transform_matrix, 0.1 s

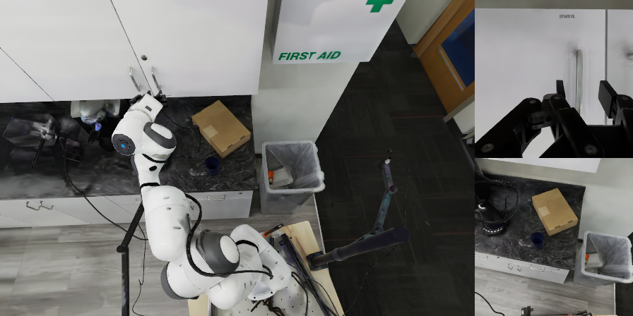R 657 243 589, 88 -23 -42, 25 97 -1, 40. Camera -60 96 1356, 43 -11 -90, -25 -97 0
matrix: -0.413 0.251 0.875 0.657 0.093 0.968 -0.233 0.243 -0.906 -0.015 -0.423 0.589; gripper: 0.040

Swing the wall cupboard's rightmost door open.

matrix: -0.436 0.244 0.866 0.660 0.108 0.970 -0.219 0.250 -0.894 -0.002 -0.449 0.592
